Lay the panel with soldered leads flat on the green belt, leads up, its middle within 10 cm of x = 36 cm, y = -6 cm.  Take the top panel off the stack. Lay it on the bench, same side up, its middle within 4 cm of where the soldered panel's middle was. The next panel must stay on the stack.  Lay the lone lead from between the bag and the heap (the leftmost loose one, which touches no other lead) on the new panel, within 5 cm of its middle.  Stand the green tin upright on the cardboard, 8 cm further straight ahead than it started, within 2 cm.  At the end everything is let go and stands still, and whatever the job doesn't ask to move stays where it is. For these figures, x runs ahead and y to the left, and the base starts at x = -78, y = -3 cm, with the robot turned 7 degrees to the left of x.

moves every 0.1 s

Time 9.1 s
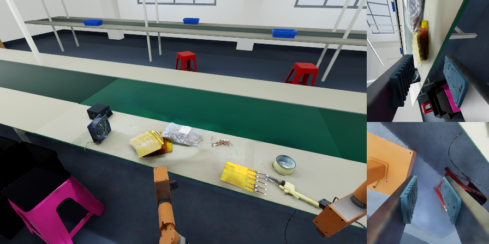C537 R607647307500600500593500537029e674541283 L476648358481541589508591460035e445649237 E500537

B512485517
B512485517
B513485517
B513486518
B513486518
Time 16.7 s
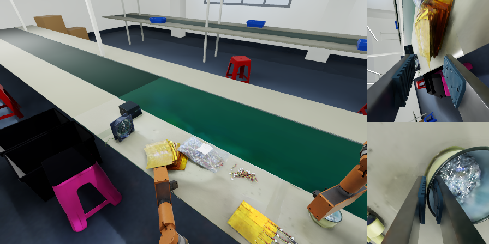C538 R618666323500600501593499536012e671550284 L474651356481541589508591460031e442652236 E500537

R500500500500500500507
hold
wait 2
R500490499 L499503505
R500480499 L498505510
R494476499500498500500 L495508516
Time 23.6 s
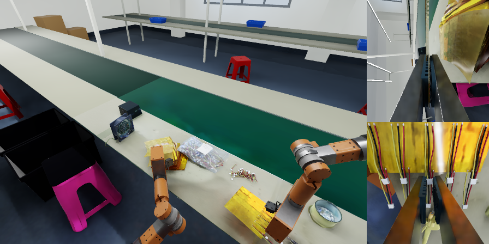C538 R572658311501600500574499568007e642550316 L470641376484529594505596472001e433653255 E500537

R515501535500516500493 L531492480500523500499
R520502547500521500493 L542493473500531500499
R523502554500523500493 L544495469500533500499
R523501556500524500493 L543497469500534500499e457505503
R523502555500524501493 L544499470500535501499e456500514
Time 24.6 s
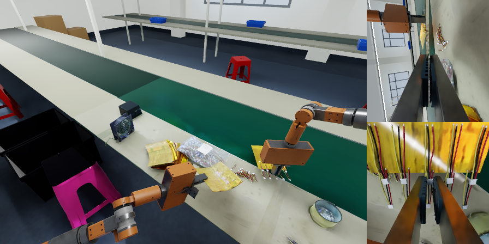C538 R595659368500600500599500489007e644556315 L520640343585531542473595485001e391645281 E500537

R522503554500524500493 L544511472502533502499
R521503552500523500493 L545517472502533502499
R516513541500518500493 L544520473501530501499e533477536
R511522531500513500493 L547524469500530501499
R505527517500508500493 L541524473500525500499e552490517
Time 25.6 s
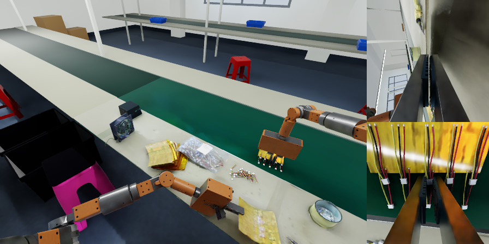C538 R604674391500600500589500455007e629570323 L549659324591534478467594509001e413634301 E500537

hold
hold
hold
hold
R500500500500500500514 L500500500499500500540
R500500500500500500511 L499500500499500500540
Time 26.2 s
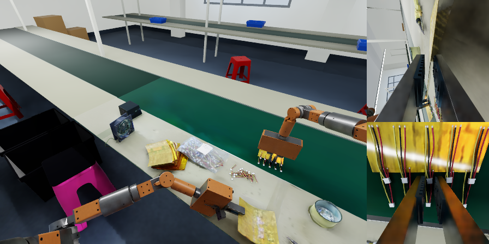C538 R604674391500600500589500454015e629570323 L549660324591534478467594508016e414634300 E500537

R500500500500500500507 L500500501500500500540
L500500500500500500540
L500499500500500500540
L500500500500500500540
L500500500500500500529
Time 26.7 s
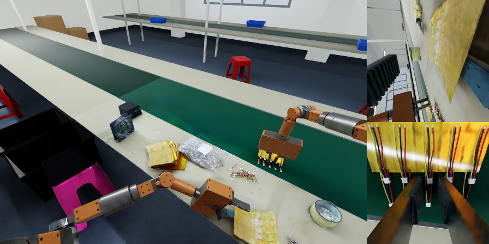C538 R604674391500600500589500454018e629570323 L549660324591534478467594508077e414634300 E500537

L500500500500500500517
hold
hold
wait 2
R500489500 L492499502
R500479500 L485498504
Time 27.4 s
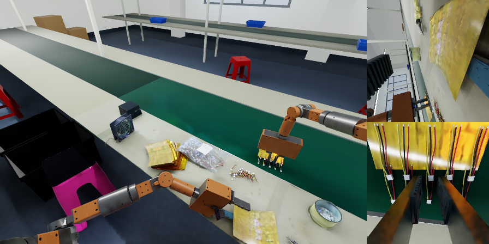C538 R603672391500600500590500455018e629569323 L547660324591534478467594508088e411635299 E500537

R494470500 L475495508500498500500e486512485
R487466498500502500500 L466491512500496500500e480516480
R469477496500505500500 L462485515499492500500
R455489495500507500500 L459479519500488500500
R444496492500507500500 L458477520500487500500e466509481
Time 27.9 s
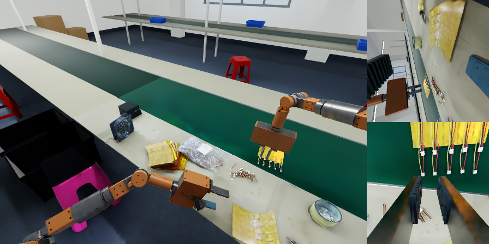C538 R588661389500600500585500447018e626562325 L528651332593534491466594503088e397639293 E500537

R440498491500508500500 L458478520500487500500e472509480
R438499490500508500500 L462479519500488500500
R439500490500508500500 L463481517500489500500
R450506492500506500500 L470484514500491500500
R463512494500504500500 L477488511500493500500
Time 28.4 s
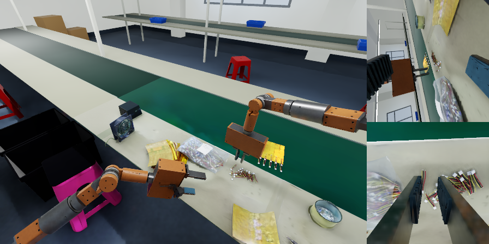C538 R559662384500600500577500436018e611562330 L510641341593534510466594496088e384641286 E500537

R478514496 L484491508500495500500
R491514498 L489494505500497500500
R498509499 L495497502
R500503500
hold
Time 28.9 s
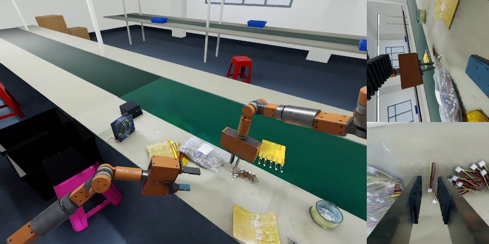C538 R556666383500600500576500435018e607566331 L506639343593534513466594495088e382641284 E500537

hold
hold
R501505499500505500500
R503511499500509500500
R503513500500507500500
R502512500500504500500
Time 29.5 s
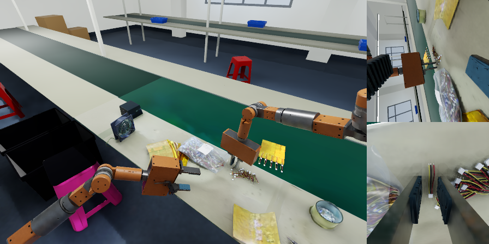C538 R557670383500600500570500428018e607568331 L506639343593534513466594495088e382641284 E500537

R500510499
R500508499
R500504500
hold
hold
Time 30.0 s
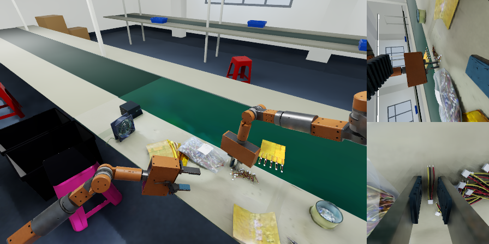C538 R557673383500600500569500427018e607569331 L506639343593534513466594495088e382641284 E500537

hold
R500501500
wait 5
R500501500500500500481
R500501500500500500481
R500500500500500500490
R500499500500500500494
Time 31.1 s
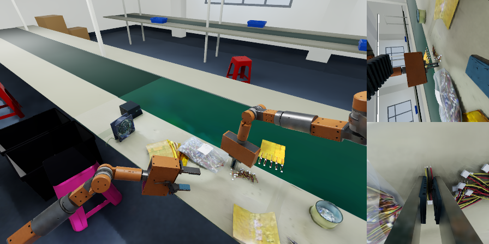C538 R557673383500600500568500427007e607569331 L506639343593534513466594495088e382641284 E500537

R500500500500500500494
R500500500500500500494
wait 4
R500490500
R500481500
R500475494
R501473486
R503482471
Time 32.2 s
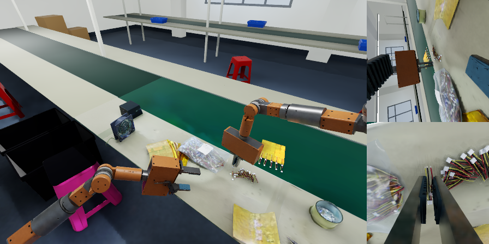C538 R556663378499600500569501428007e612562330 L506639343593534513466594495088e382641284 E500537

R504493458
R504498448
R504499443
R505499442
R505499442
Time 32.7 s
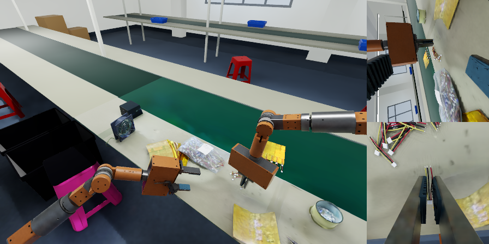C538 R558662349500600500569500427007e625555326 L506639343593534513466594495088e382641284 E500537

R505500442
R504500442
R504501448
R503502454
R502511467
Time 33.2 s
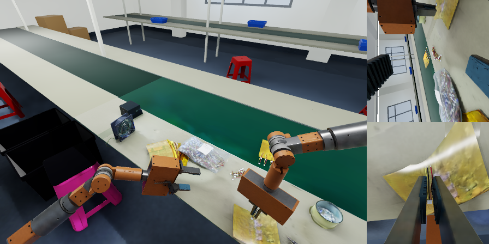C538 R560663322500600500569500427007e630553323 L506639343593534513466594495088e382641284 E500537

R501520479
R501519489
R500515496
R500508499
R500502499
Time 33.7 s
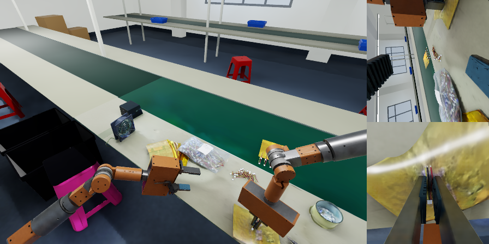C538 R561671318500600500569500427007e629558324 L506639343593534513466594495088e382641284 E500537

hold
hold
R500500500500500500518
R500500500500500500518
R500500500500500500512
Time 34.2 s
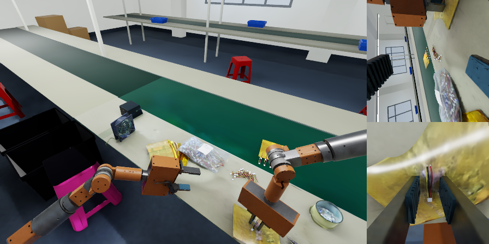C538 R561671318500600500569500427023e629557324 L506639343593534513466594495088e382641284 E500537

hold
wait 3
R500492500
R500485500
R498473499
R497463497
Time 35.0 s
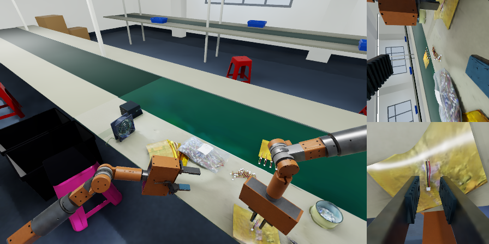C538 R560662317500600499569500428024e629553323 L506639343593534513466594495088e382641284 E500537

R496465497
R495471496
R496480496
R497487498
R498494499
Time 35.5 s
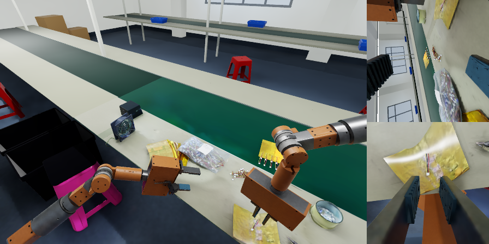C538 R559651315500600500569500427024e630545322 L506639343593534513466594495088e382641284 E500537

hold
hold
hold
hold
hold
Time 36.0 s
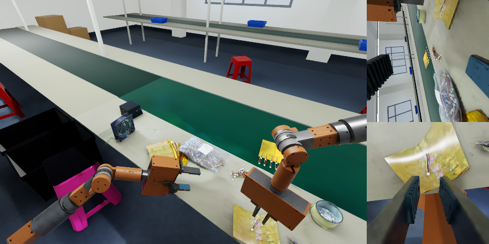C538 R559651316500600500569500427024e630544322 L506639343593534513466594495088e382641284 E500537

hold
hold
hold
hold
hold
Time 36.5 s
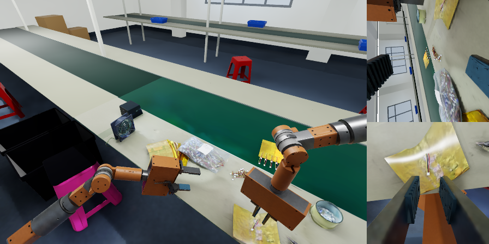C538 R559651316500600500569500427024e630544322 L506639343593534513466594495088e382641284 E500537

hold
hold
hold
hold
hold
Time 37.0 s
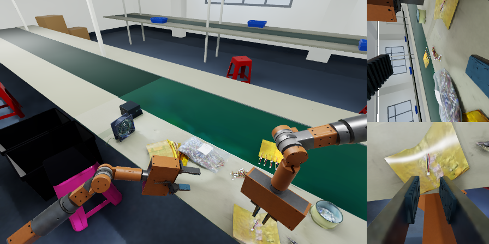C538 R559651315500600500569500427024e630544322 L506639343593534513466594495088e382641284 E500537

done
